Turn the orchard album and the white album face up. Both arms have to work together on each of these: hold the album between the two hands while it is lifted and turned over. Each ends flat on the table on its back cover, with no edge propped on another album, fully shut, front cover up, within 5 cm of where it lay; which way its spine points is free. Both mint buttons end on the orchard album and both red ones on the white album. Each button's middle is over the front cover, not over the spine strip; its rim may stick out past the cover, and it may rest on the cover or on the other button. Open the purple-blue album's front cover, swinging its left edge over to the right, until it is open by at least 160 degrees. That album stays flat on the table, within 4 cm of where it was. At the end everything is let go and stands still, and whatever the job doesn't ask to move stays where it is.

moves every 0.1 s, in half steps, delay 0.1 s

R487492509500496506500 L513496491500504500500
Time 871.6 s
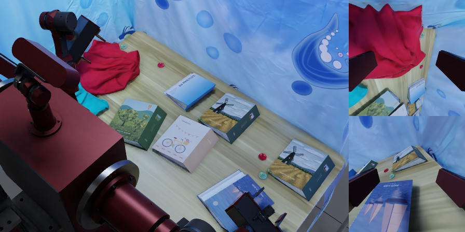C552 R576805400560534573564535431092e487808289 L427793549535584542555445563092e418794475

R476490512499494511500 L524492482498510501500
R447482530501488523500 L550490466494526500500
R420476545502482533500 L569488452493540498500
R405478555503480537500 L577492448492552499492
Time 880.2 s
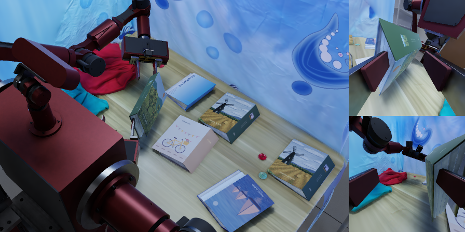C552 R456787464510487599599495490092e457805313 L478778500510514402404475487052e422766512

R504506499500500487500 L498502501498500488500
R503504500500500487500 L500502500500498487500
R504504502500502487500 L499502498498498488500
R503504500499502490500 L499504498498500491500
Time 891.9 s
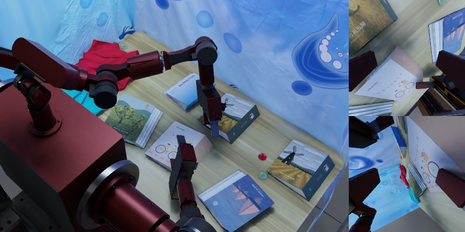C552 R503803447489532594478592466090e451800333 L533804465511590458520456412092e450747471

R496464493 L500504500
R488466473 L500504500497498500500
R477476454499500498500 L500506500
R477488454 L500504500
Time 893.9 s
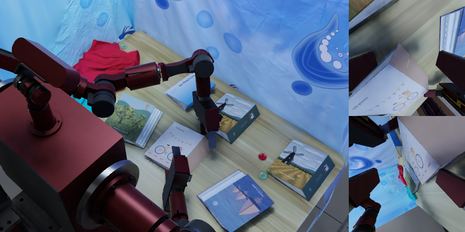C552 R500806438492533594476591466091e445796323 L530814462511590457523456414092e448756469

R508504512 L491506487
R506502508 L494504490
R503502503 L498500494
L499500496e497504508
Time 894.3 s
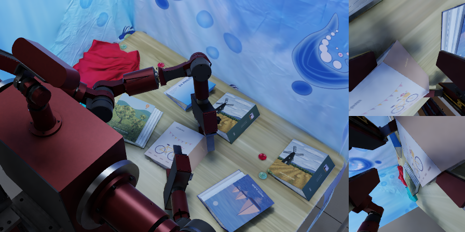C552 R501807440491533594475591466091e446797324 L529815460512590458523457413093e447760466

Le498504510
hold
hold
hold
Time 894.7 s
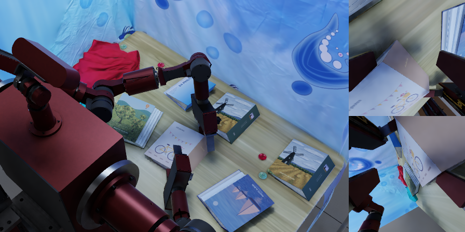C552 R501807440491533594475591466091e445796323 L529815460512590458522457413093e447759468

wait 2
R500494500501504492500 L495492497494508500500
R496486498504506486500 L490484495492520497500
R493480498506508482500 L488476495492528494500
R493478498506508479500 L486474496491532492500
R493476498505508478500 L486470496489534491500
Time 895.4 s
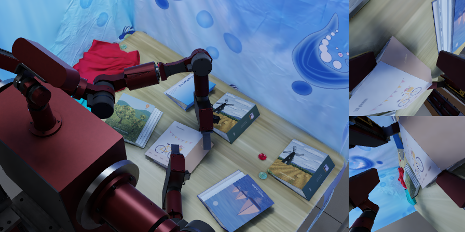C552 R500805440499531595484594469092e441792320 L527812459508588452505452413093e447757471

R493476498503508476500 L487468498488532489500
R492476499503506476500 L484466500487530488500
R489474499502504475500 L481466503487530488500
R489472499501502473500 L480464504486530486500
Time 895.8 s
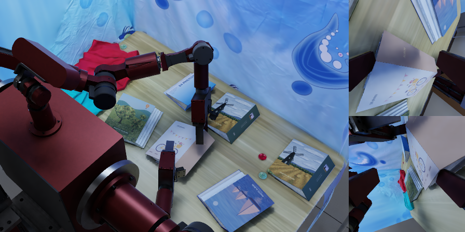C552 R498799440509528596499596472092e436787314 L524805459503583444479445419093e448752476

R489470499501500473500 L478462505487530485500
R489472499499498472500 L477464507487528482500
R487470498498496470500 L475462508485526479500
R487472498497494469500 L474464509485524479500
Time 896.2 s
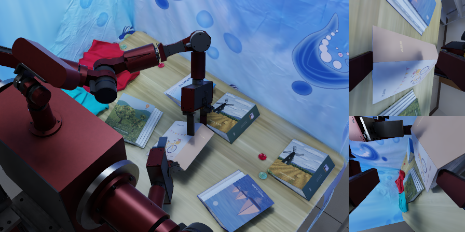C552 R494792440514525596522594472092e435785309 L519796461500576435451443434094e447751481

R487472500498494467500 L475464511485524479500
R489474499497492466500 L475466514485522476500
R487476498496490464500 L476468515485520473500
R490478498497490469500 L478476514486516475500
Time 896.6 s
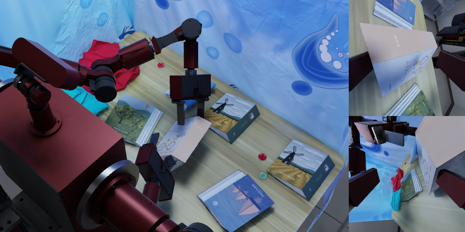C552 R491787439514524596546584472092e437787306 L514789464502568427431448450094e444755484

R492484497498492473500 L481480511487514479500
R495488497498494476500 L484484509490512482500
R495488497496492474500 L485484510490512479500
R493488498495490470500 L483484511489512475500
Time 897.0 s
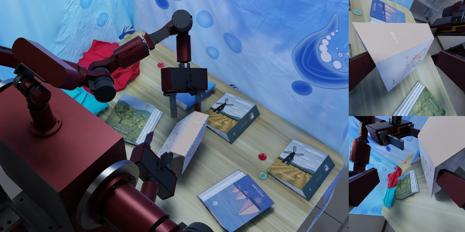C552 R490784439513523596563574474092e440789304 L510785467505562421419457461094e442759486

R496492498496492477500 L487490509492508481500
R496494498498492476500 L487492506492508481500
R495494497497492471500 L485488507489508475500
R497494497497494479500 L487492506492506481500
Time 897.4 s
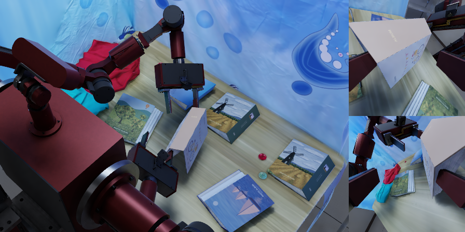C552 R489783438511523597577559477092e445793303 L507782469510555417410469468094e439764487

R497496497498494476500 L487494503490506479500
R497498497497492469500 L487494503488506473500
R499500498497494479500 L490498503490504482500
R499500498496494477500 L490498503489502481500
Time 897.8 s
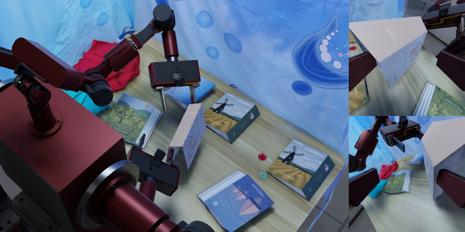C552 R488783438511523597587545479092e449796301 L505781471516547413406480473094e436769487

R499502496496492467500 L488496502485502470500
R499500498497494479500 L492500499492502481500
R500504497496494477500 L494502500490500482500
R502508496494494465500 L493500498484500472500
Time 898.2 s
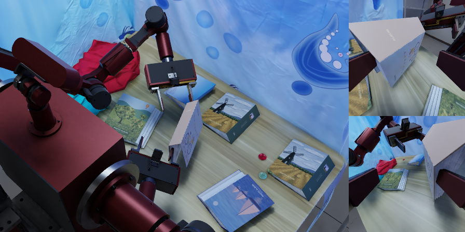C552 R488783437510524596595527483092e453799300 L504781471522536410404495474094e433774485

R503508497494494468500 L493504498485500470500
R503506497495494475500 L497504497489498475500
R503506497496496477500 L497504497490498479500
R503504497497498484500 L497504497495500488500
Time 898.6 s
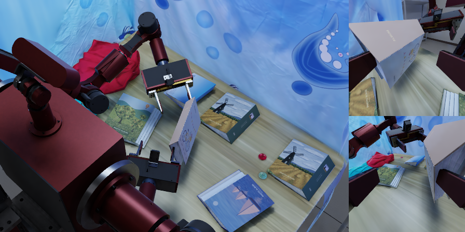C552 R488786436512526596599507486092e457801299 L503782471530523407405511472094e430779484

R502502499498498488500 L500504497498500491500
R503504500498498488500 L502502499498500488500
R504504499498498488500 L500502497497500487500
R504504499498498488500 L500504497498500488500
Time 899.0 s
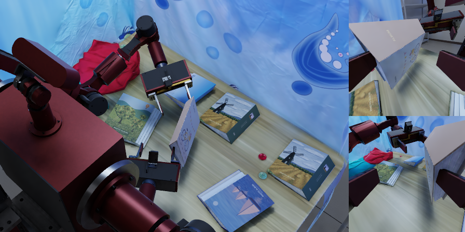C552 R489786436513526596599499487092e459802298 L504782471532519407406518471094e428781483

R503504500498498488500 L500504497498500491500
R502502499498500488500e497498500 L500502497498500491500
R502502499497500490500e496498498 L500502497498500491500
R502502499498498494500 L500502497498500494500
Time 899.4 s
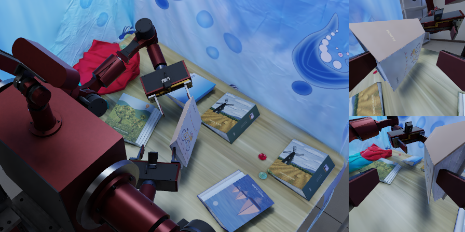C552 R489787436514527595599492488092e460802298 L504783471534516407407523470094e428782482

R503502500499498493500 L500502497499500493500
R503502500499498490500 L500502497499502490500
R503502500499498490500 L500502497497502490500
R504502499499500490500e497498497 L500502497498500491500
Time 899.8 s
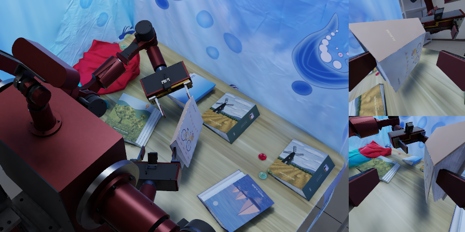C552 R490788436514527595598486489092e461803298 L504784471535513407409529470094e427783482

R503504497498500491500e495496497 L500502497498500491500
R502504499497498490500 L500504497498500491500
R502502499499498493500 L500502497499500493500
hold
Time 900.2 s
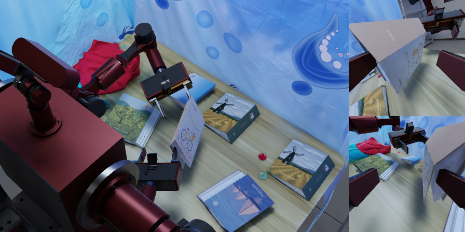C552 R490789435515528595598480490092e462803297 L505784471536510407411533469094e426784481

hold
hold
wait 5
R503502500498498491500 L502502499501500492500
R507506499496498483500 L506506498503498482500
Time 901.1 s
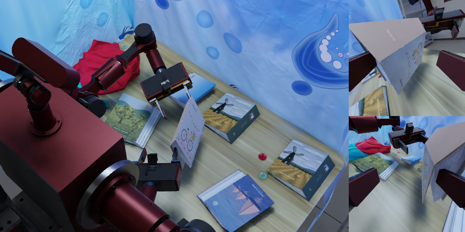C552 R491789435515528595597478491092e463804297 L505784471537509407412536469094e426784481

R517512496492496472500 L517512496505496469500
R523516493490496464500 L527516495508496457500
R530520493491500465500 L541522496513498457500
R535522494491502471500 L554526496520500462500
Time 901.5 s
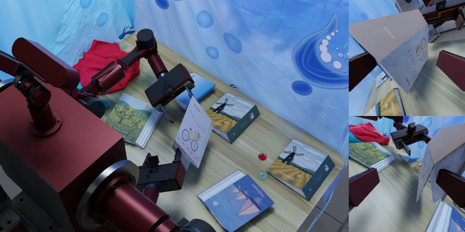C552 R495793434520529593590456494092e467806296 L511789470542504409427561469094e426783483

R533528498493502480500 L558530498528502468500
R530532501495504488500 L559534502530502474500
R509532508500504503500 L533534508528504487500
R490530516502502514500 L507534518526504499500
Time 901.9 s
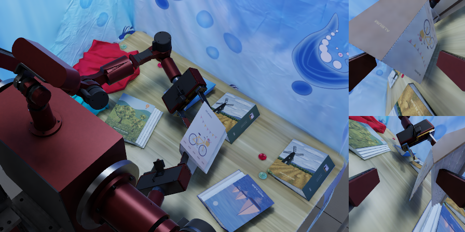C552 R500799434525531592586449494092e468806296 L523795471542515411439578485094e429778489

R465520524505502530500 L474528522517498520500
R448508531509504542500 L447520524507494536500
R442506534509506548500 L436524523505492540500
R442506534507506549500 L435522526505492540500
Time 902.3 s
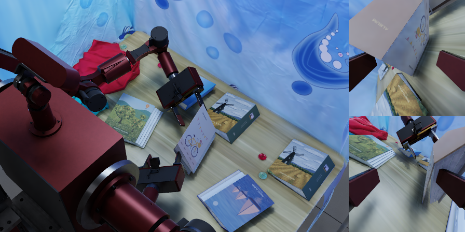C552 R491803440519533593596476489092e462804299 L514801476540532414423562488094e426781489

R449510530507506549500 L440528522505492540500
R458514525506506550500 L449530520507492539500
R467516520504506551500 L456532516510494536500
R476518518504506551500 L462536514511496535500
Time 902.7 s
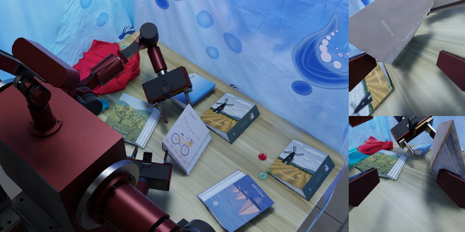C552 R481805446510534594598514485092e454800304 L503807481534548419409538484094e423785488

R486518514503506550500 L469536510513496534500
R493516511502506548500 L475536508516496531500
R499514508499508548500 L482530507517498530500
R504510507499508548500 L487526503519500531500
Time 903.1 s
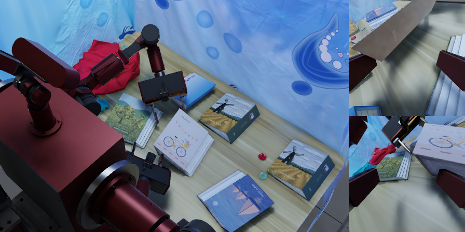C552 R479809448502535593587546480091e452800307 L498813483524562425403518483094e423785488

R506506508499508548500 L490520503521502527500
R509504508497508549500 L491518502522502526500
R511498507496508545500 L493512501521502522500
R511496507495508541500 L496506501520502520500
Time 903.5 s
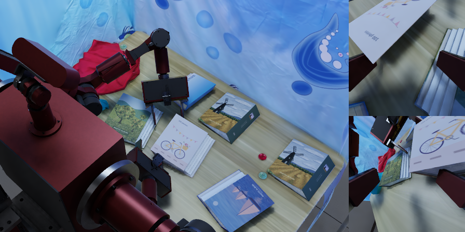C552 R481810450494537593559576473091e448798313 L496818485508577437401498484094e427781489

R506496500498504525500 L500502503513502512500
R499496496500502513500 L504500507508504506500
R493500485 L509500516
R488500476 L514500522
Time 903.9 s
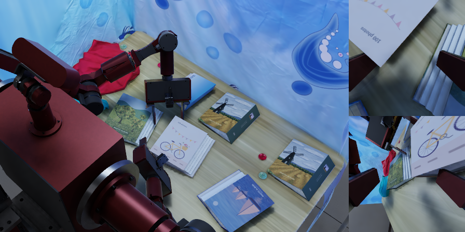C552 R481809449492537593548583471092e446797316 L496819486501582442401492486094e430777490

R487500479 L513498521
R490500485 L509498516
R496500493 L505498506
hold
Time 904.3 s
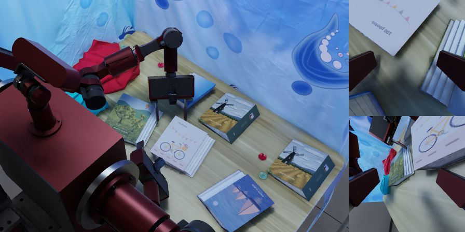C552 R479809446492537593548583471092e444795313 L498819489501582443401492486094e431773493

hold
hold
R502496499 L497492503501496502500
R504494499 L494482508503492503500
R513488497496498495500 L487468522508478512494
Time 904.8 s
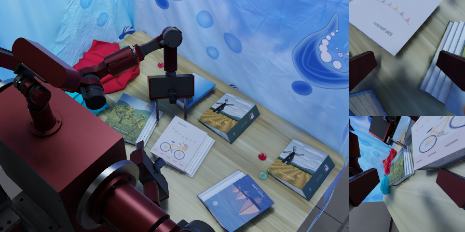C552 R480808445492537593548583472092e445795314 L498816489502582443402491484094e431773493

R522482495493498495500 L479458537511464522495
R536480496491498492500 L475460550515452527489
R544482494488498489500 L470466560517442530489
R554482493486498486500 L467474563517440530486
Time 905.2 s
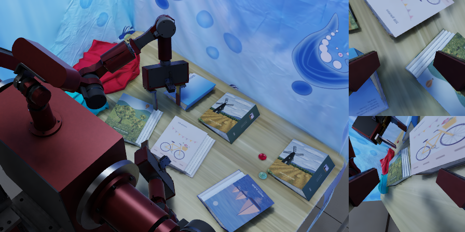C552 R486805444492544589553578467091e446797321 L492809499503588453418475448081e431773493

R560484493483498486500 L468480561519438528489
R563486494481498487492 L468486561518438527486
R563488494481500487492 L468488561515438524489
R567488495481502487493 L468488561517436523487
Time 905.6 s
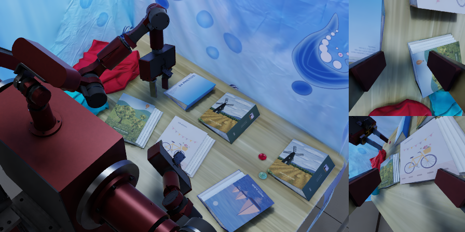C552 R499803442496557582562566457085e454802337 L486805513503594466458471414062e431773493

R566490497481504487494 L468490561517436523489
R564492495482504489493 L468492561515434521490
R564492495481504490494 L468494561516436518492
R566496494479506491493 L468496561517436517500
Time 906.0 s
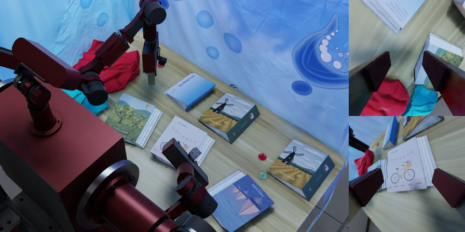C552 R513802441504569573565553446076e465804354 L479804526501598479509479403047e431772494

R566496494481508493494 L468496561516434515500
R566498494482510494493 L468496561517432514500
R564496495482510494494 L468496561517434514500
R566500494479510497493 L468498561516434513500
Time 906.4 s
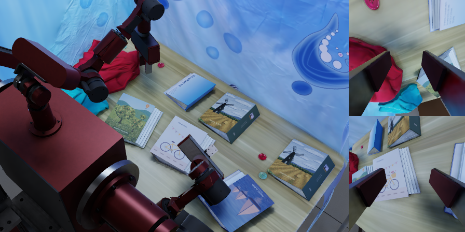C552 R527802439512578561563542435068e478804368 L472803539497600491558495419047e430771496

R566500494480512498494 L468498561518434511500
R566500494479512500492 L468500561519434510500
R563502494479512503494 L468500561521434509500
R566502494480514504493 L467502563521434509500
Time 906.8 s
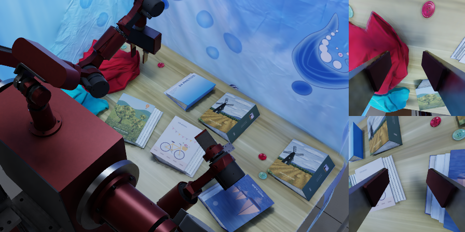C552 R539802438516586548558532425059e490802378 L466803551492600501588508453047e430769498

R566504494478516505494 L467502563519434507500
R564506492477516507493 L467504563522434505500
R562506492478516508494 L468504561525436505500
R562508492479516510494 L467506563525436505500
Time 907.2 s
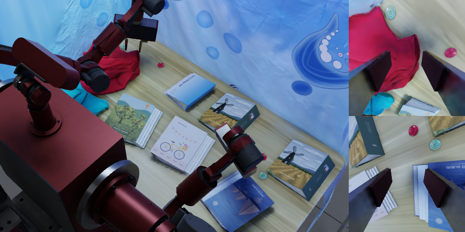C552 R554804436516594529546519413049e506797387 L459804566482598512598517511046e429767502

R564510492478516511495e575474526 L466506565525436505500
R563514491476518512500 L466510565527436504500
R560516491476518515500 L466512565530438501500
R552522493479514515500 L468520564530442501500
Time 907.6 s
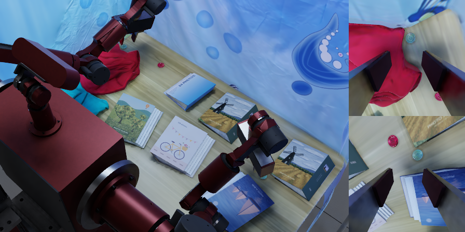C552 R568808434509599510533507406046e520791392 L451807580472594521580511559046e428764506

R544528494482512513500 L471526559528446502500
R530524495489510509500 L478524542520462502500
R517516499494504505500 L486518527513478500500
R509508498 L495510512506490500500
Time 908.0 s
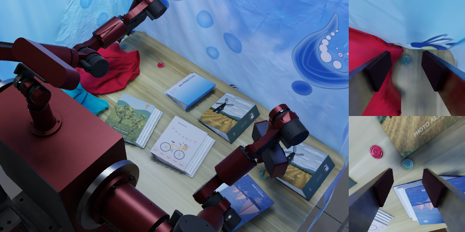C552 R574813433501600501527500404046e527788394 L447812590464590525558500581046e427761510

L498502504
hold
hold
hold
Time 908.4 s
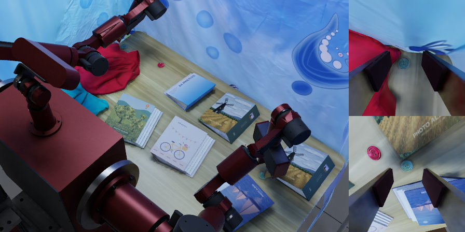C552 R574813433501600500527500404046e528788394 L446812590464590526557500582046e426761511

L499504498502500499460
L499508498502500499460
L499516496500500500485
L499518496
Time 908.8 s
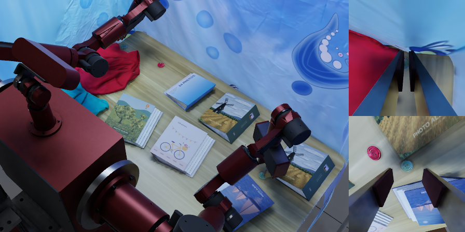C552 R574813433501600500527500404046e528788394 L446814590464590526557499582006e426762510

L499522496
L499524496
L499524496
L500524497
